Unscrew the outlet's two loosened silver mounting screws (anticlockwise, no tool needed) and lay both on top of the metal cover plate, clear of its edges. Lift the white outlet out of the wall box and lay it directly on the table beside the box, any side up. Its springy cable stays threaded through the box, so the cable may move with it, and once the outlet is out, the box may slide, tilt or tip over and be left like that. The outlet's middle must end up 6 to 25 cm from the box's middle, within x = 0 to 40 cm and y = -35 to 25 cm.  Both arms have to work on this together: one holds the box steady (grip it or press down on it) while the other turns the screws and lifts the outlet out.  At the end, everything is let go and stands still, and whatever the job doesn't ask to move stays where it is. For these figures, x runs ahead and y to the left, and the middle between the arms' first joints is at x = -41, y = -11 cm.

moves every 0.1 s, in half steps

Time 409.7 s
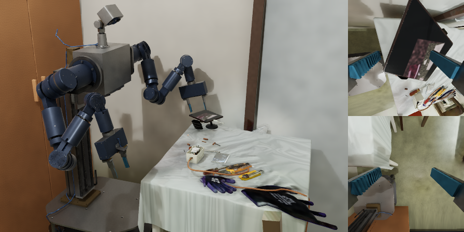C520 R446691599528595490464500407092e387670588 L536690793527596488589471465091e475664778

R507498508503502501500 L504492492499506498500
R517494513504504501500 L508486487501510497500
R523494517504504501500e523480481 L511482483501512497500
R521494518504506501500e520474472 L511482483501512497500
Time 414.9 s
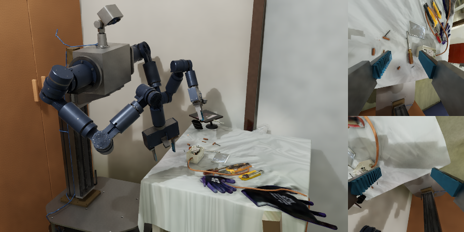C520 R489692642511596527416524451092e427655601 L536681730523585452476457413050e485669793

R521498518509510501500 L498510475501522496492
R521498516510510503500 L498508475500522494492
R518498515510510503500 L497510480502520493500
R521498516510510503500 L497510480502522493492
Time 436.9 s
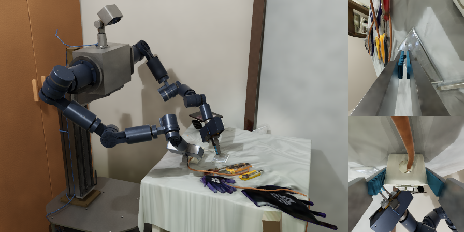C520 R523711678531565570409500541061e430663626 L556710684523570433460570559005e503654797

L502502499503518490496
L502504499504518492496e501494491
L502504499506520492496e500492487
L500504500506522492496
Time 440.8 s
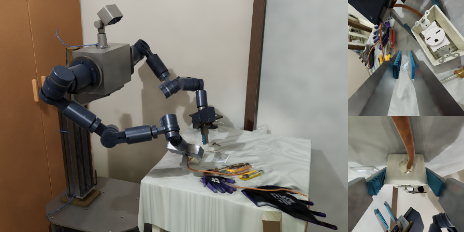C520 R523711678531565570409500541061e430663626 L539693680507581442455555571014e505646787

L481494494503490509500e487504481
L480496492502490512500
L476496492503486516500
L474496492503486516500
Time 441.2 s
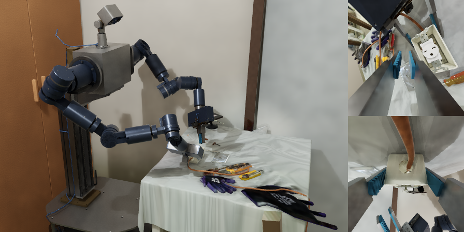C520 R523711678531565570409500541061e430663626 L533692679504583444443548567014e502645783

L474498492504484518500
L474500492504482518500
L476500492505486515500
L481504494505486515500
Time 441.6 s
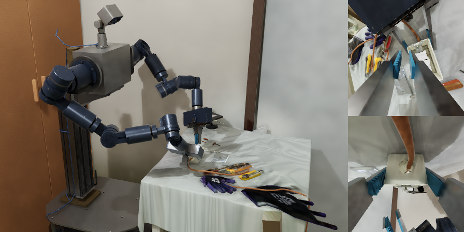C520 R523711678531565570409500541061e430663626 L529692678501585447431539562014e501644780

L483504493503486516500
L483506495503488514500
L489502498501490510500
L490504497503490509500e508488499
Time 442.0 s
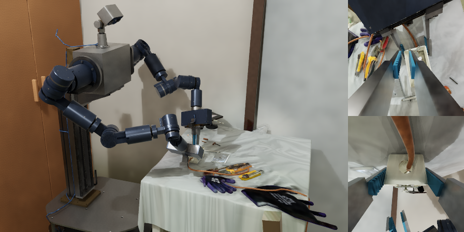C520 R523711678531565570409500541061e430663626 L526693677497586449421529554014e499643777

L490508497504490511500e508484499
L493506498502490512500
L493508498501490510500
L496506499502494506500
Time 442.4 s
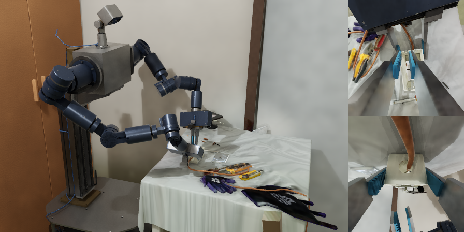C520 R523711678531565570409500541061e430663626 L524695676494587450416522549014e500641776

L496504499502494506500
L496506499501492508500
L496508499501492510500e508486499
L497506499503492509500e511482500
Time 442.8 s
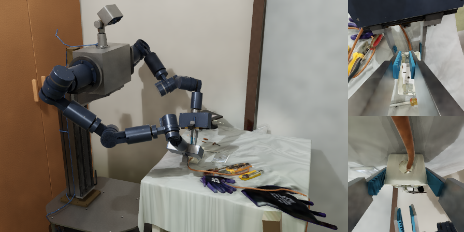C520 R523711678531565570409500541061e430663626 L522696676491587451412516545014e500640775

L499504498502494506500
L497502499501496504500
L498504501502494506500
L500504500501494508500
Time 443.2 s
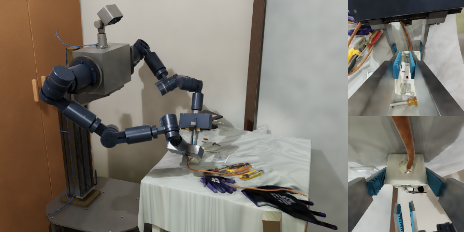C520 R523711678531565570409500541061e430663626 L523697676489587452409511541014e501638775

L499504498501494508500
L499504498502492506500
L497504499502492506500e510488503
L498504501502494506500e510486503
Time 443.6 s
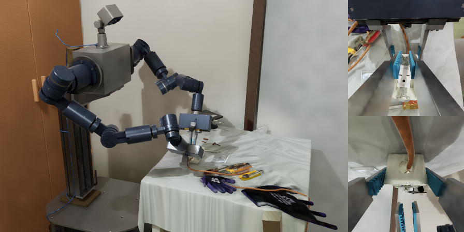C520 R523711678531565570409500541061e430663626 L521698675487587452407506537014e501636774

L501502502500494506500
L500504500501494508500
L500506500503492509500
L499502498502494506500
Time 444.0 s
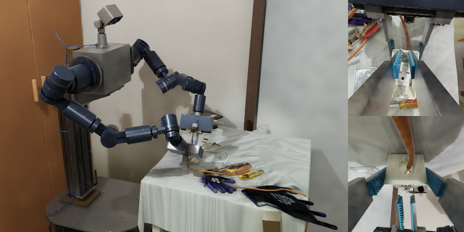C520 R523711678531565570409500541061e430663626 L523700676485587453405500531014e501635773

L497500499
L500502500
Le508492504
Le508492504
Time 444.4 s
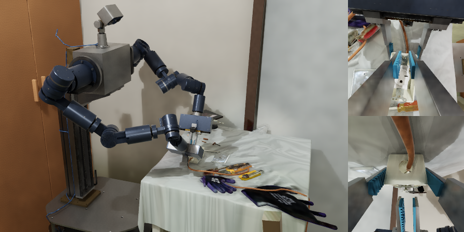C520 R523711678531565570409500541061e430663626 L521699675484587453405500531014e501634773

hold
hold
hold
hold
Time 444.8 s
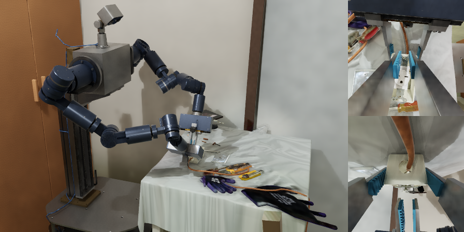C520 R523711678531565570409500541061e430663626 L521699675484587452405500531014e502634773

L500504500
L502506499
L502506499
L499506498
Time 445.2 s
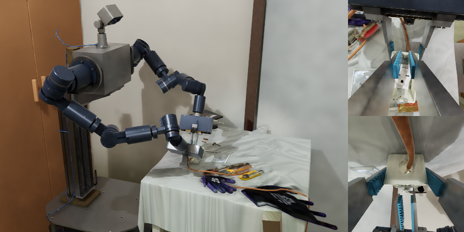C520 R523711678531565570409500541061e430663626 L522700676485587453405500531014e502634773

L499506498
L501504497
L502504499
hold
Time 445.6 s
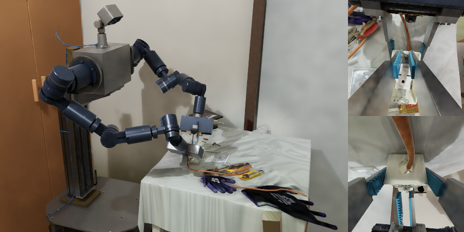C520 R523711678531565570409500541061e430663626 L523701676485587453405500531014e501633773

L500502500
L500504500
L500506500
L500506500
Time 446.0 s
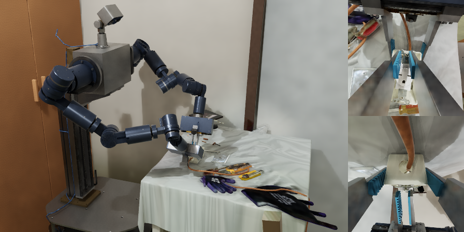C520 R523711678531565570409500541061e430663626 L523702676485587453405500531014e501633773

L500504500
L502502499
L502504499
L499504498
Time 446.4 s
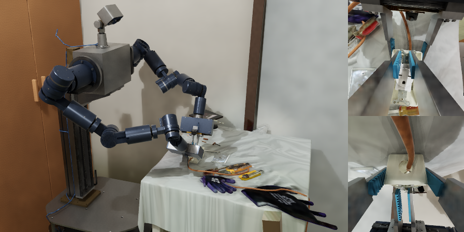C520 R523711678531565569409499542061e430663626 L523703675485587453405500531014e501633772

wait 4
L500498500
L497496499
L496498499
L496500499
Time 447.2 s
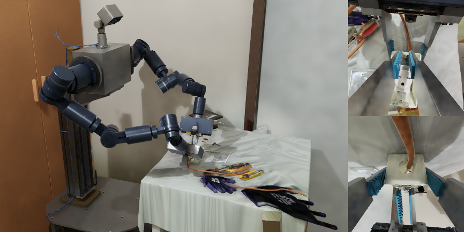C520 R523711678531565569409499542061e430663626 L522702675485587453405500531014e501633772

L497500497
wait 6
L497500499
hold
hold
hold
hold
L500500500500500500495
L500500500500500500495
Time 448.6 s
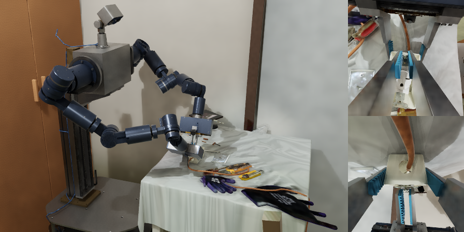C520 R523711678531565569409499542061e430663626 L522703675485587453405500531009e501633772

L500500500500500500495
L500500500500500500495
L500500500500500500495
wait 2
L500500500500500500505
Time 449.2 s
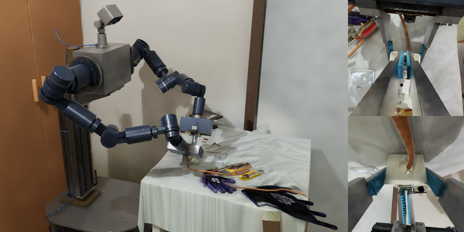C520 R523711678531565569409499542061e430663626 L522703675485587453405500531005e501633772

hold
hold
hold
L502500499500484500490
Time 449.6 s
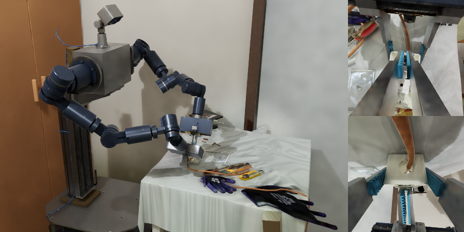C520 R524711678532565569409499542061e430663626 L522703675486587453404500528005e501635773

L502500499500466500495
L500502500500464500496
L501504502500464500496
L500502500500464500496e475548507
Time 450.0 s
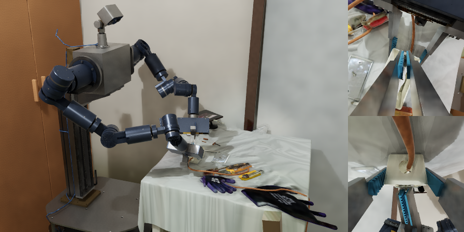C520 R524711678532565569409500542061e430663626 L522702674499587451400499500005e500643777

L498502501499464498496e466546499
L498502501500462500496
L500502500500464500496
L500502500501464497496
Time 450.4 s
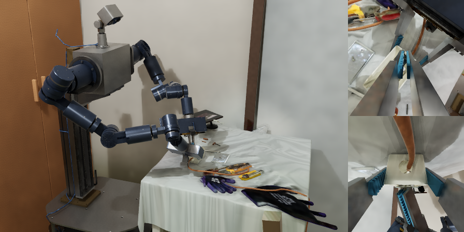C520 R524711678532565569409500542061e430663626 L523703674514587452404499471005e494650776

L501502502501464497496e459524481
L500500500500464500496e458522477
L498502501500462500496
L497500499500480500514
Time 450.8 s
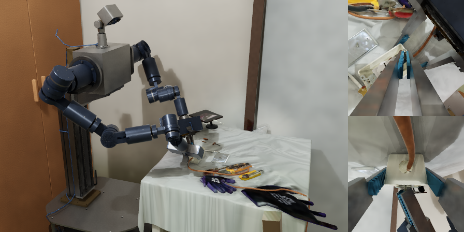C520 R524711678532565569409500542061e430663626 L523703674526587457415500447008e487654772

L498500501500496500508
hold
hold
hold
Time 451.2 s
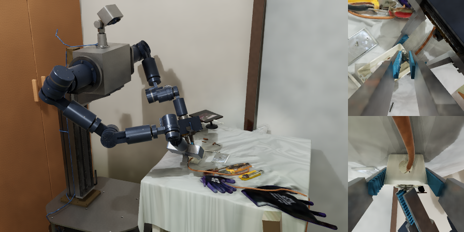C520 R524711678532565569409500542061e430663626 L522702674526587457415500447014e487654772

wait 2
L499498498500518500500
L499496498500534500500
L500496500498536501500
L500496500500536500500
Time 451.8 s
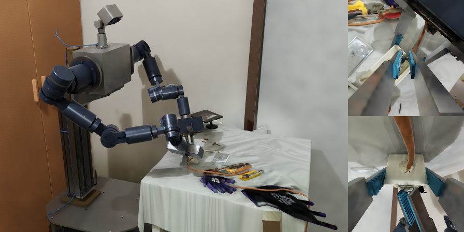C520 R524711678531565569409499542061e430663626 L521702674516587453405500468014e490652775

L500496500500536500500
L502498499501536502500
L502500499501538502500
L499496498498538501500
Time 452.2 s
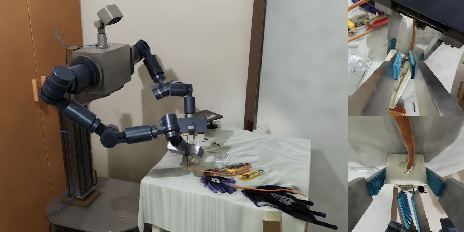C520 R524711678531565569409500542061e430663626 L521702674501587450400500498014e496647775

L500498500498536501500
L500502500500536500500
L500502500501536502500
L499500498501536502500
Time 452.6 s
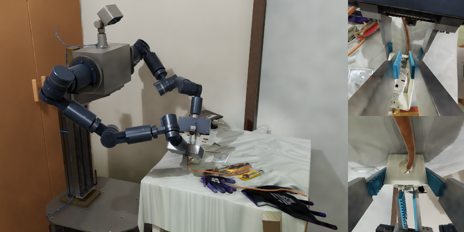C520 R524711678532565569409499542061e430663626 L521702674489587452403500523013e499639773

L499498498498518501500
hold
Le502494499
Le503490497
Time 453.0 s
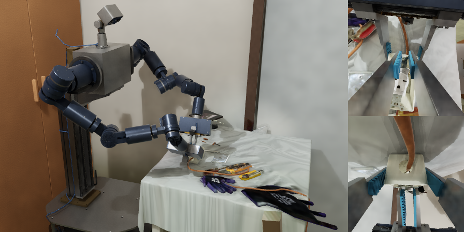C520 R524711678531565569409500542061e430663626 L521703674484587452405500531013e499635771

hold
hold
hold
L502500499
L504502501
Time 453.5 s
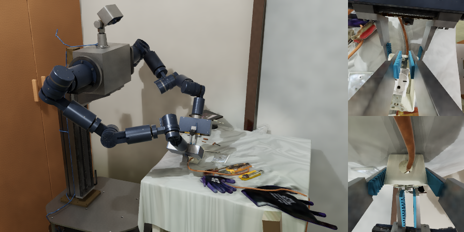C520 R524711678531565569409500542061e430663626 L521702674484586452405500531013e500635772

L504500501
Le503486497
Le503488497
hold
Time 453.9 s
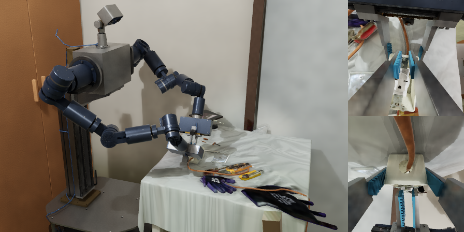C520 R524711678531565569409500542061e430663626 L521702674484586452405500531013e500634772

hold
hold
L503502501
L505502502
hold
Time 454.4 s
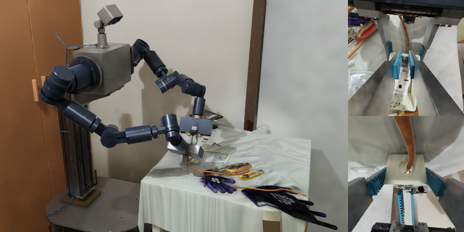C520 R524711678531565569409500542061e430663626 L522703674484586452405500531013e500633772

hold
Le503490497
Le503490497
hold
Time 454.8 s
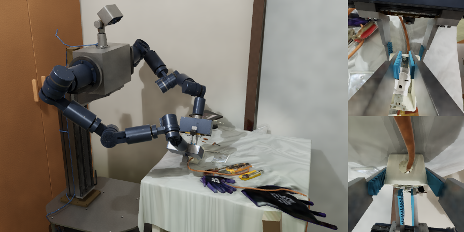C520 R524711678531565569409500542061e430663626 L522703674484586452405500531013e501633772

hold
hold
hold
L500500500500500500495
L500500500500500500495
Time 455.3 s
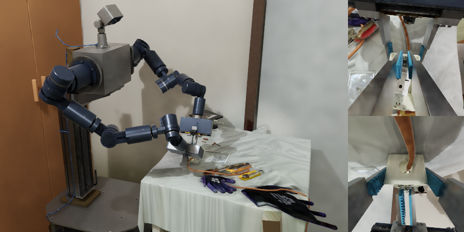C520 R524711678531565569409500542061e430663626 L522703674484586452405500531008e501633772

L500500500500500500495
L500500500500500500495
hold
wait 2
L500500500502500499505
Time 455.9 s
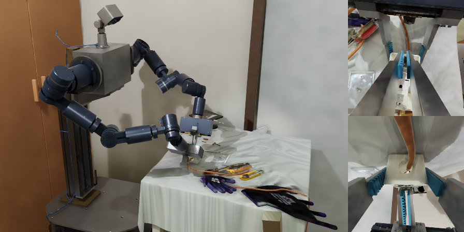C520 R524711678532565569409500542061e430663626 L522703674484586452405500531005e501633772

hold
hold
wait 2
L502500499500486500490
L502500499500470500495
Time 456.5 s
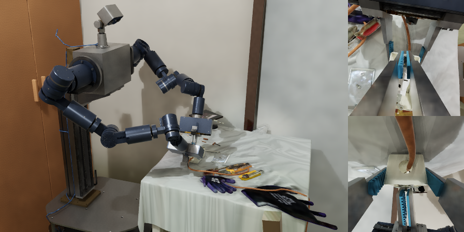C520 R524711678532565569409500542061e430663626 L522702674488587452403499522005e501635773

L501502502500466500496
L501502502500466500496
L503502501499466498496e476550509
L503502501499466498496e468550499
